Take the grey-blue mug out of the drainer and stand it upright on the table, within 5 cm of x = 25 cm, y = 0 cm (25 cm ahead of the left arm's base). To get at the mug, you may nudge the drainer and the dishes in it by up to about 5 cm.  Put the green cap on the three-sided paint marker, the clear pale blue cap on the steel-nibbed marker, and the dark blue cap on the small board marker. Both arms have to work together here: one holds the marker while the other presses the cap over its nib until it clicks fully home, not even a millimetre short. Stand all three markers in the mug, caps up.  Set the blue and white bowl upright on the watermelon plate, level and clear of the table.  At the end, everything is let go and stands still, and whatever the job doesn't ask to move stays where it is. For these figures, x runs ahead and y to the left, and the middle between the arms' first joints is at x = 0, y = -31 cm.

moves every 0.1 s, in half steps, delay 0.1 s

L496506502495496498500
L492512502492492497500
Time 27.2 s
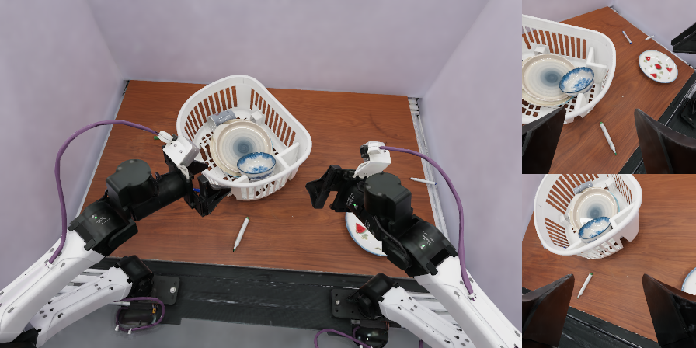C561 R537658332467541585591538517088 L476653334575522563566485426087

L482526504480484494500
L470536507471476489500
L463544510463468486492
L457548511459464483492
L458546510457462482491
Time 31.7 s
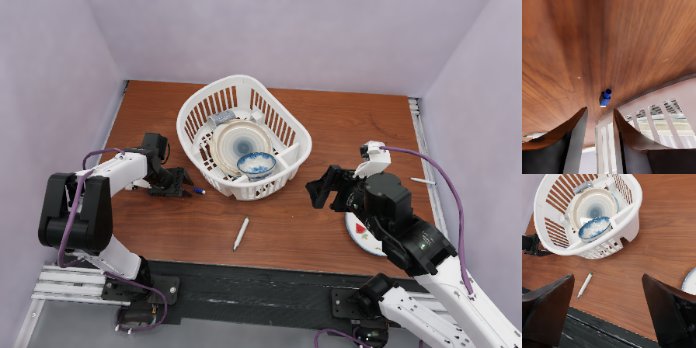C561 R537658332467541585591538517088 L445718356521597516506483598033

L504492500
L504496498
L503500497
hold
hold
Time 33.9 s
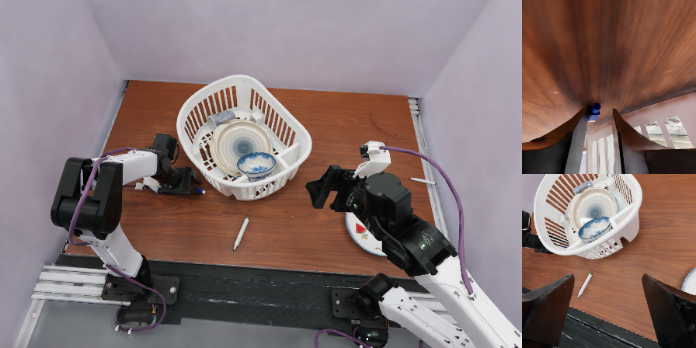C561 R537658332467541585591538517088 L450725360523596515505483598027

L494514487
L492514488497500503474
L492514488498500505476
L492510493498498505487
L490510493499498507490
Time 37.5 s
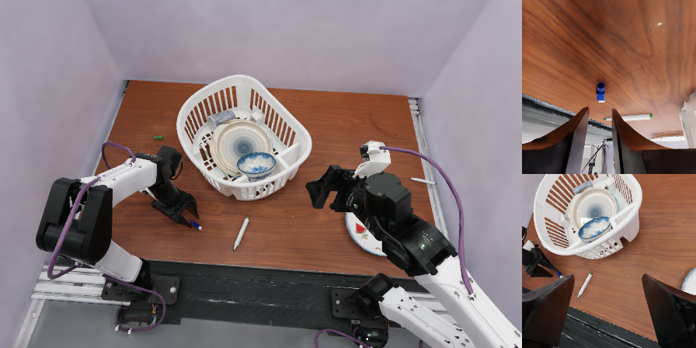C561 R537658332467541585591538517088 L450718330519597487557500582030

L501486506
L501492506
hold
hold
hold
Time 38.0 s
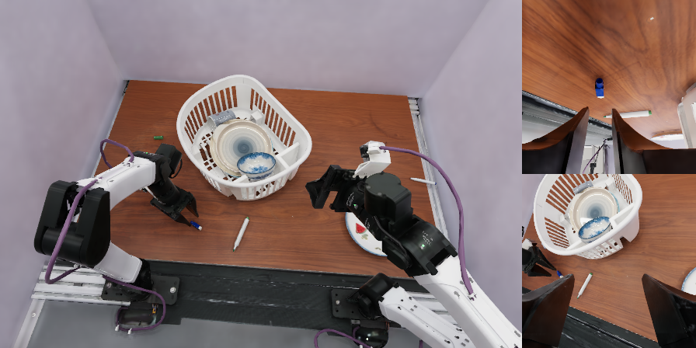C561 R537658332467541585591538517088 L450716331519598489558498582030

R509506505498498496500 L499492507504504498500
R517512508497494493500 L495484513506510499500
R536524516490488483495 L490462526513520500500
R549538521486480474495 L484446536519530502500
R556546523483472468493 L480432542522538505500
R555540519483464468500 L475428542525542506500
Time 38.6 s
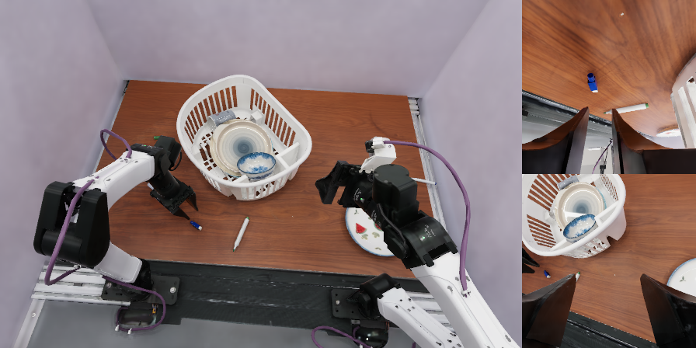C561 R548666338472553580595529513082 L449707338517598497570490571030

R550528517486456469494 L472428539523544507500
R548518518490454469500 L468432536521544508500
R547516520493454470494 L468432541522544510500
R549520520492454473500 L471434542522546510500
R553518520492456473494 L473440543522546510500
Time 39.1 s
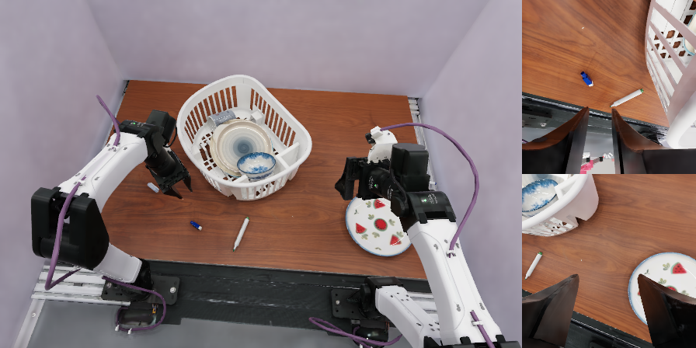C561 R561676343470569565595515527074 L446692347515598510587482546030

R556516523495456474500 L476446544520546511500
R557518524493456475494 L479456549518544511500
R559520524494458477500 L483460554518544511500
R560520525494458477494 L487466559518546511500
R561520523494458477500 L491470561521546512500
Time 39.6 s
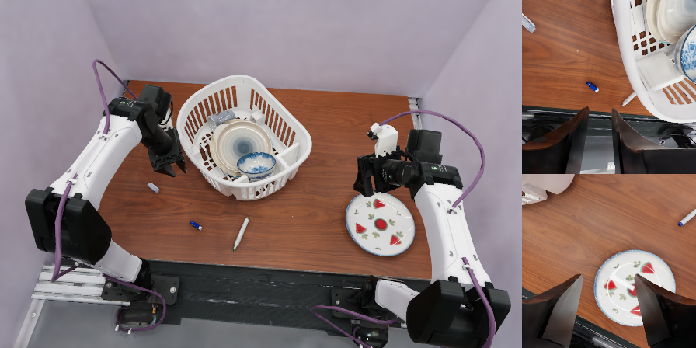C561 R574684348470580552590505544066 L444680356514597521597482517030

R561520523492458477494 L497474565521546512500
R564520524492460477500 L503480569521546512500
R565522523491460480494 L508484575522546510500
R569524521490462478500 L516490578522548510500
R572526522489462476494 L524496581524550509500
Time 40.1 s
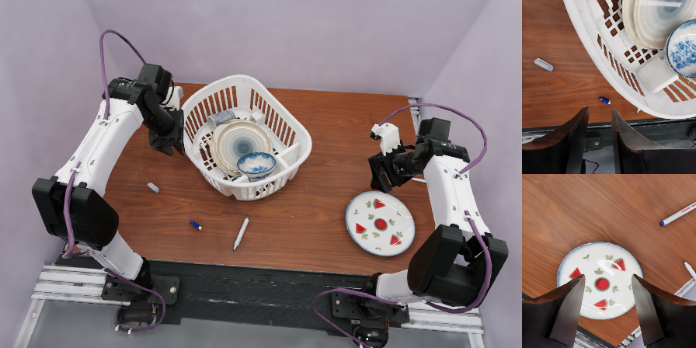C561 R586690353471587541581499559058 L444675367515595528599487492030

R573526520488462475500 L531498587526550508500
R575528519487462475494 L537504591527550507500
R578528517485462476500 L540508598529550506500
R580528516485464476495 L544514601529550506500
R579528514483464477500 L549518603531550506500
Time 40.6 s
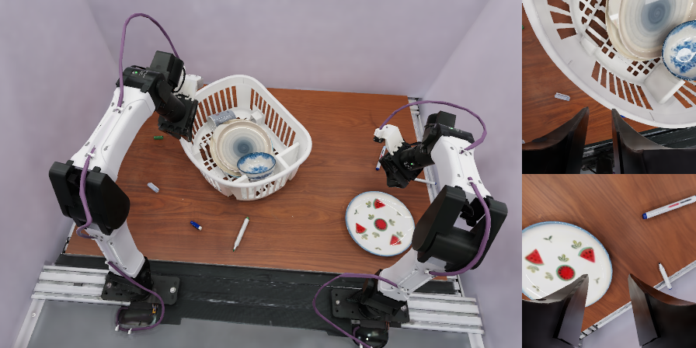C561 R601700360477594527565494576051 L450676381518592535592497460030

R578528513483464477494 L553524601530548504500
R578528513483464477500 L556526600531548501500
R580528512481464478494 L561528600530548499500
R579528510481466478500 L565530598530546499500
R579528510481466478495 L566532597530546499500
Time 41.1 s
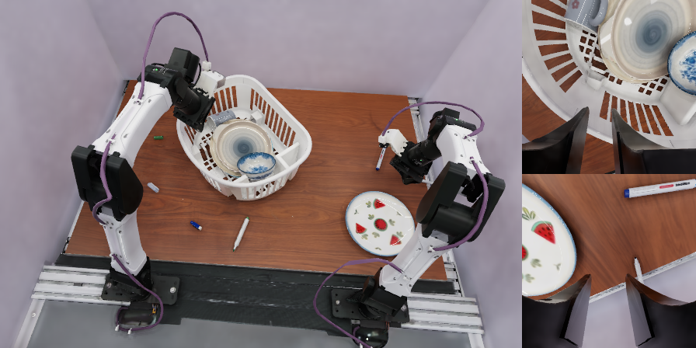C561 R615708366486598516549493587043 L457682394523589540577508437030

R578528508479466479500 L567534595530544499500
R555514501484474485500 L554520574526534495500
R553512500485476487500 L549518570526530495500
R547510496485478487500 L547514564523528494500
R549508502485478487500 L550518565523528494500
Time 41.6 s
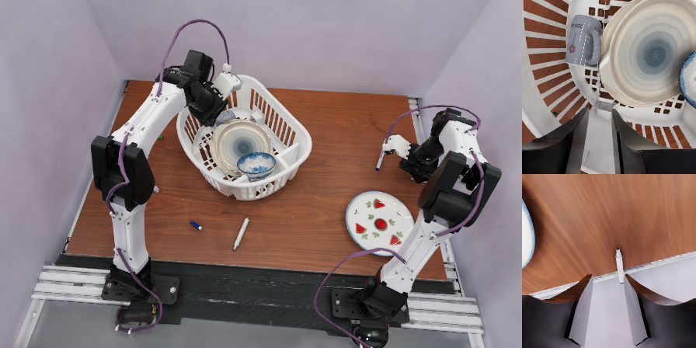C561 R625713368494599508536494593041 L463687402527586543565517426030

R538508496487484491500 L545518554519522494500
R531508490486486493493 L539518548516518493500
R526502490487488495493 L538510544516516493500
R528500494489488494495 L536510545516516493500
R525502493489490496500 L537512542514514492500
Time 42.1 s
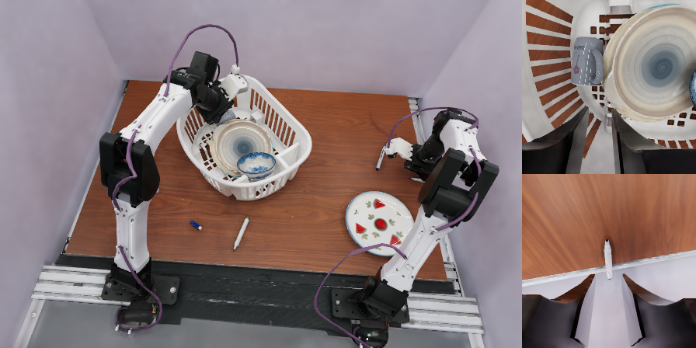C561 R631716371500600504528496596035 L466690408530584545557522421030

R521502488489490496500 L536512541514514492500
R521502488490492498500 L535510539514514492500
R522500490490492498500 L533508538514514492500
R521500493490492498500 L534506537513512490500
R515498489490494498500 L530504532511510491500
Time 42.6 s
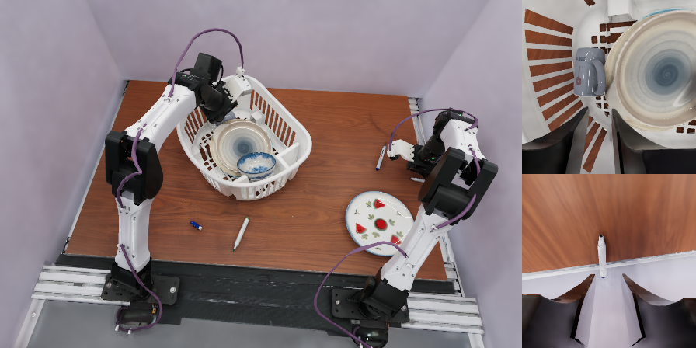C561 R634718372503600503523497597035 L468692411532583546552525419030

R507496486491496500500 L529502529510508489500
R504494485492498502500 L524502524508506490500
R502494486492498502500 L524502524508506490500
R502494486492498502500 L523502522507504490500
R502494486492498502500 L523502522507504490500
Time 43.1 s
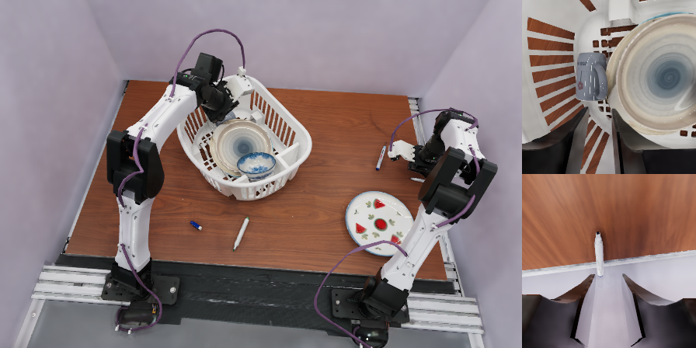C561 R635718372503600501522498597035 L469692412534582547551526418030

R502496486493498503500 L520502520507504490500
R501498488 L515500513506502493500
R500500491 L508498507505502496500
R498500496
L499504498
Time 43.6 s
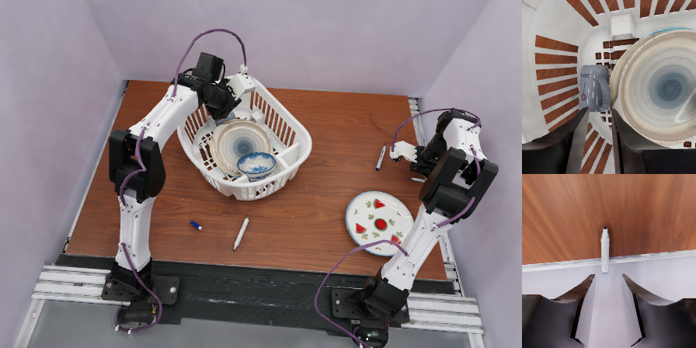C561 R635717370502600498522501598035 L472692415538578549551527418030

L498506495
L497508493
L497508493
L497508493
L496504495
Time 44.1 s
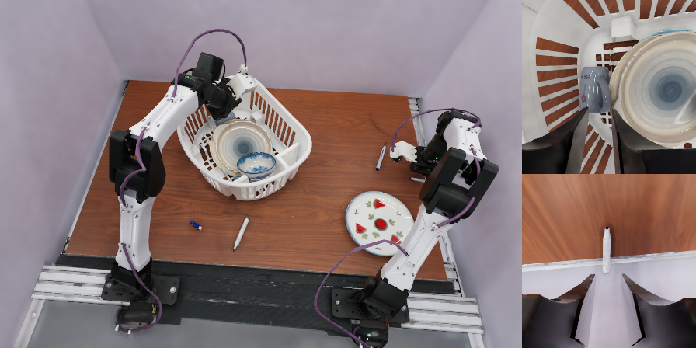C561 R635717370502600498522502598035 L472693414538579549551527418030

L497500497
L497500497
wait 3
L497496499
L497496499
L497496499
L497496499
R496514500502504499500 L502512508500496500500
R492530497502506499500 L505528515500494500500
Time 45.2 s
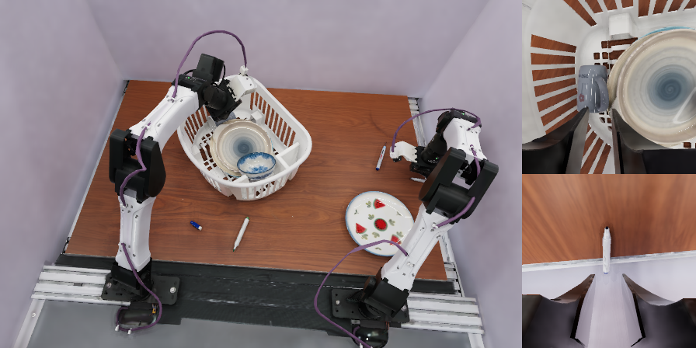C561 R635717370502600498522501598034 L472693414537579548551526418030

R491540495500506500500 L509542524500492500500
R491546489498506501500 L512558532500490500500
R492544493 L510564537501488497500
R492546493 L505556540504488494500
R491538491 L494526540510492489500
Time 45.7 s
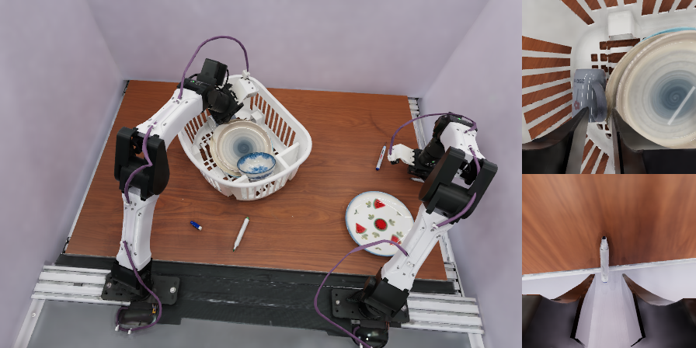C561 R635723370503600500523500597034 L473701417536580549553525419030

R491528491 L483506539515496484500
R491518491498502501492 L478506534521502475491
R491516491498504501492 L470502531525506464491
R491516489496502502491 L476490524523506470493
R491510491 L475488531519500483500
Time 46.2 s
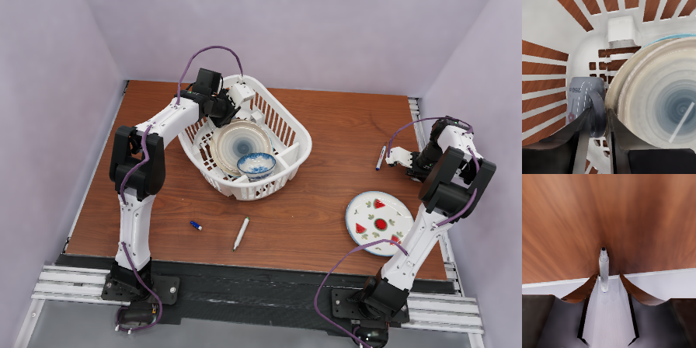C561 R635725370504600500524499597026 L473704417549570552553523418021

R493510490496502502474 L477490530513496494479
R492508488497502503476 L475490531512492497479
R491508489495502504486 L472490535513490500488
R491506489495502504492 L467490535514490502492
R492504486495500504492 L467484535512490503492
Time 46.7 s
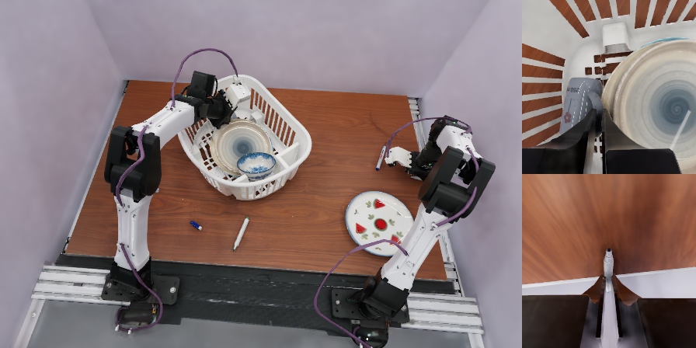C561 R636725370505600500524498597008 L474704417553568550552521417009

R492500486495500504492 L467480533512490503492
R492492488495500504492 L461464531512490503492
R490486487495500504492 L459448530512490503492
R491464489495500504492 L453432528512490503492
R492444488495500504492 L450416525512490503492
R492422488495500504492 L447400524514490502492
R497400499 L450384525516490501492
R500412504 L456388529521490502492
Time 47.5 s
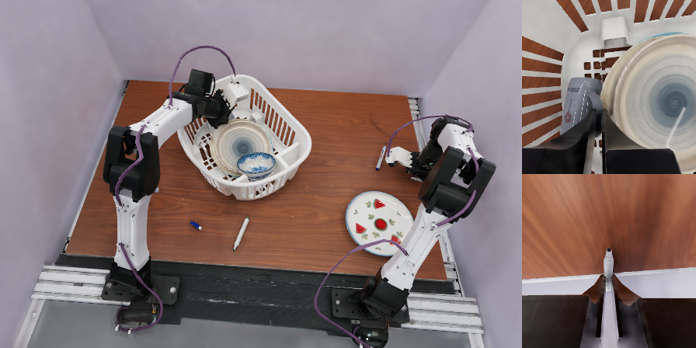C561 R635720369503600496524503597008 L471703415552571547553516417009

R499428503 L463392534525492502492
R497446499 L470402536527492501492
R499448503506500499492 L475408536527494501492
R502448508508500498492 L477410537527494501492
R502448510510500498492 L477410537527494501492
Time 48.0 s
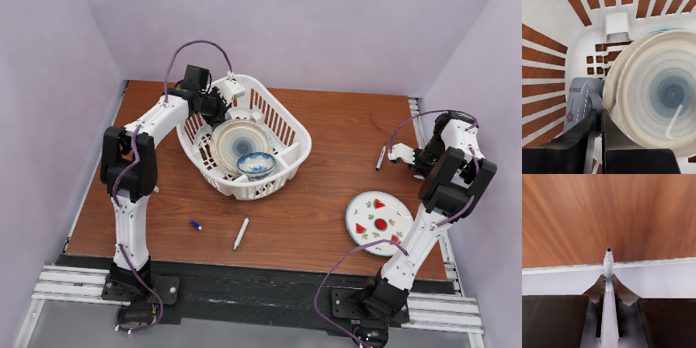C561 R634718368501600494524505597008 L469700415551572547553517417009

R503452512510500498492 L479414536526494499492
R502464508508500498492 L484428532524496500492
R502484505 L492456521515498500493
R500504500 L501488513507500501493
R499512498 L508512507
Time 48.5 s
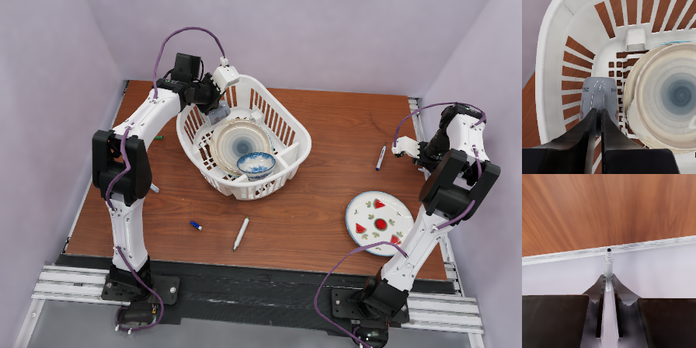C561 R635711369503600499525500597008 L466687419550566556556526421008

R499514498 L507520506
R499512498 L507520506
R501512497 L507518506
R500512500 L507518506
R500512500 L506518504
R500512500 L506518504
R499512498 L505516502
R500512500 L503516501
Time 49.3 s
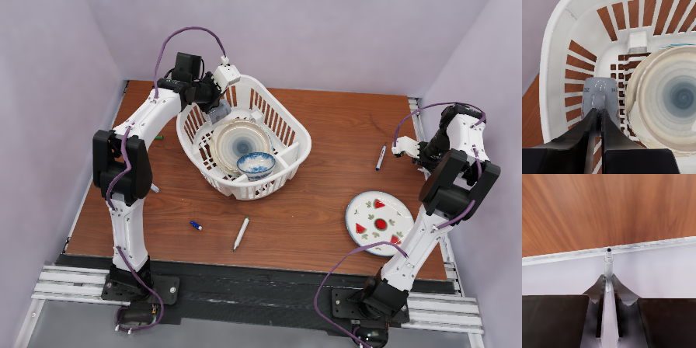C561 R634711369503600499525500597008 L467688420550565557555527421008

R500510500 L499512498
R500510500 L498510495
R500506500 L497506493
L497506493
L497506493
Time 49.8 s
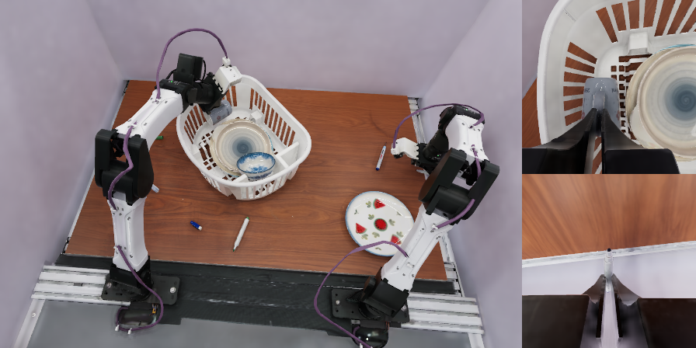C561 R634713369502600498525501597008 L467689421550565557555527421008

L497506493
R493498499504500500492 L498498486498500501493
R481498498505502502492 L496490477501500506493
R457496493511504506492 L495474456503502516493
R438482493520506506492 L492458435507502525493
R420466499529508506492 L491436418509504533493
R416454508536510506492 L493414407509506535493
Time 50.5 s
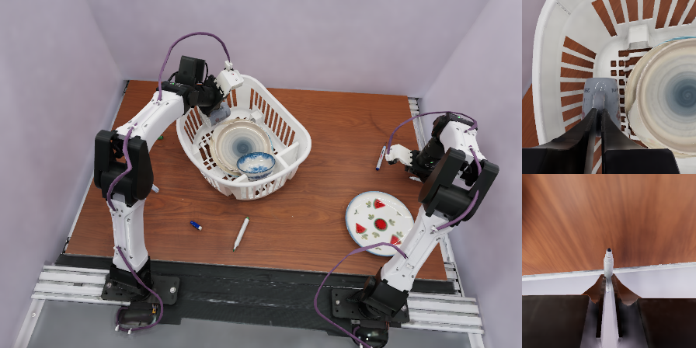C561 R625717364496600500526501597008 L465687416542569559552536422008

R419456515539510509492 L491406403508508536493
R420468512537512509492 L492418396502510539493
R418476509534512513492 L491438388492510541493
R416478510534512513492 L489452384486512542493
R415474512534512513492 L484454384484512542493
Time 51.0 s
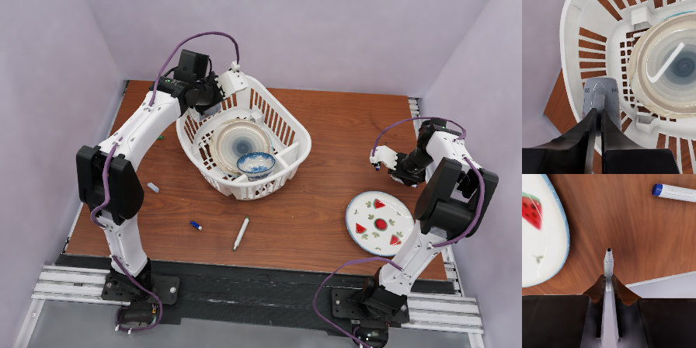C561 R609715361490599514531489594008 L463673404527574561539550422008

R415470512537512514492 L480442384489512543493
R414470513537514514492 L473432383492512541493
R415470512538514516492 L468428381493514543493
R414470513536514516492 L460438380493516543493
R415470512537514518492 L454450380494516545493
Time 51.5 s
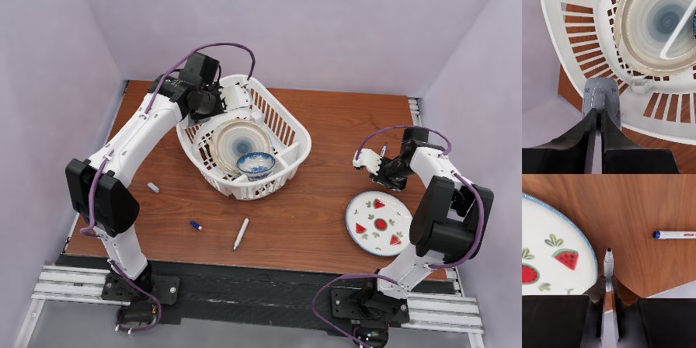C561 R593713359484594529537478590008 L459663390513579559520557420008

R415470512537514518492 L447472379493516547493
R415470510538514520492 L442494377492516550493
R414468513538514520492 L438524379490516551493
R414468513539514522492 L438540388490516551493
R414470513539514522492 L439552396491516548493
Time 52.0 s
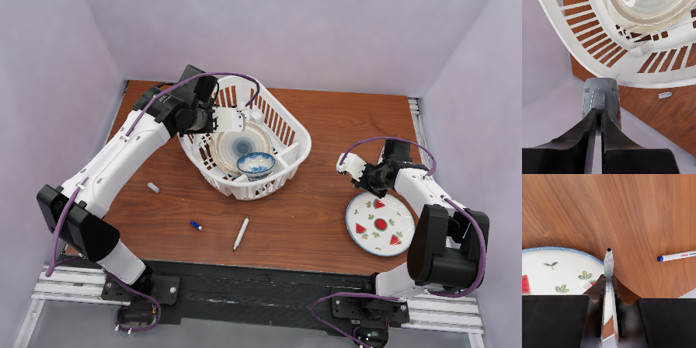C561 R576712356478587544544468584008 L450662373499580559498559420008

R414470513539514524492 L444554407492516545493
R414472513539512524492 L451558417492516541493
R414470515540514526492 L456560423493516538493
R417470516538514526492 L460566428491516537493
R422470516538516526492 L462570427489514538493
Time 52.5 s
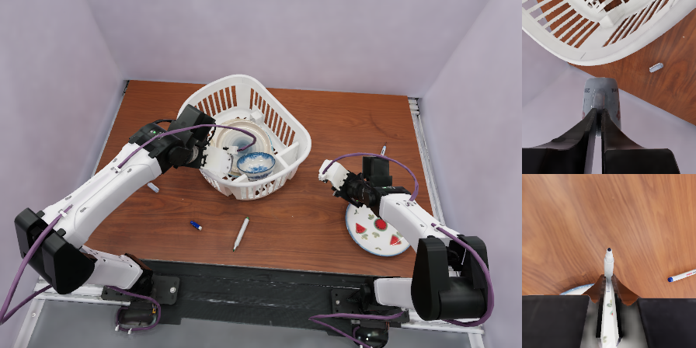C561 R561712352470578555550463578008 L444672361489581558480555419008

R422468518538518526492 L466574430484514538493
R423470515538518526492 L466576430481514540493
R423466515538518526492 L466580430475514542493
R424464517539520528492 L466580425471512546493
R424460517540520530492 L468580425468512550493
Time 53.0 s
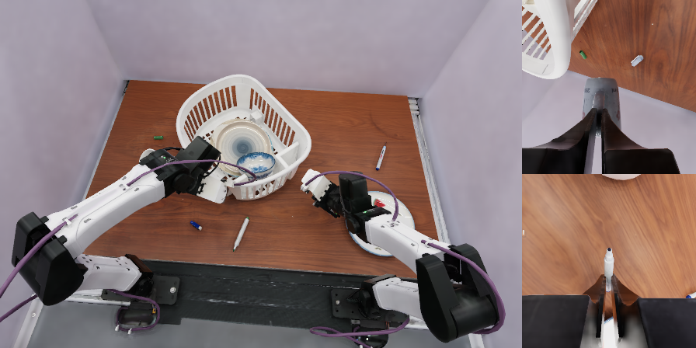C561 R543714347463566566557460572008 L441686351479583551463542417008

R422456518542522534492 L467584423461510555493
R422454518541522536492 L461592419458508561493
R425456519539522537492 L455590415456506562493
R449454523532522532492 L451560426467502553493
R454450523532522532492 L448546434473500547493
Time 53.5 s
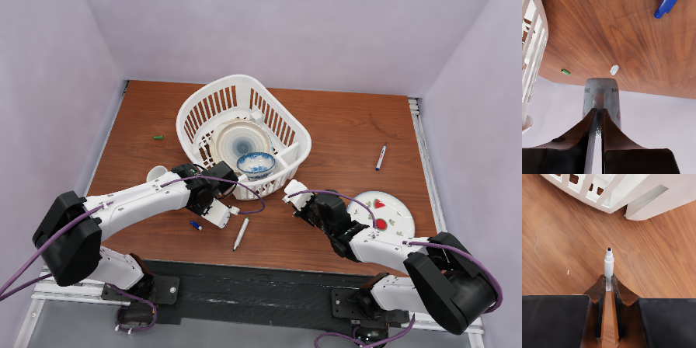C561 R529714345458552575564459565008 L443701344465586538450517415008

R456448524532520532492 L447536441478500543493
R453456517529518531492 L447540441478500543493
R466462513525514526492 L448530444481500540493
R474456516524516524492 L452520452486500533493
R477454517524514524492 L453512460489500529493
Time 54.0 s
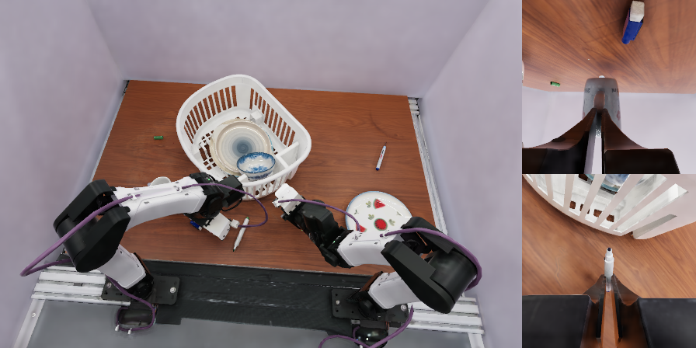C561 R522713345457542580570459558008 L442708341459585534449509414008

R475460513522512523492 L451512461489500529493
R477464513519512522492 L451514461489500529493
R481464511518512520492 L450512459489500529493
R481464511518512520492 L450510459489500529493
R481464511518510520492 L450510459489500529493
